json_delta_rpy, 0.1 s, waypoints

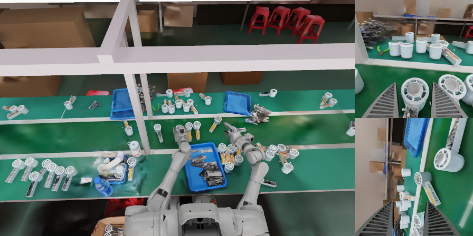R 663 -301 153, 88 29 -38, -36 -12 -93, 64. L 734 35 62, 88 9 -46, 12 -99 3, 71. Camera -121 78 1242, 63 -2 -78, -2 -100 1

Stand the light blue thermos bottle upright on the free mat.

{"right": {"position": {"x": 0.1, "y": -0.6, "z": 0.0}, "rotation": {"roll": 0.0, "pitch": 0.0, "yaw": 0.1}, "grip": 0.54}, "left": {"position": {"x": -37.1, "y": 0.5, "z": 30.8}, "rotation": {"roll": -0.2, "pitch": 0.3, "yaw": -0.2}, "grip": 0.60}}
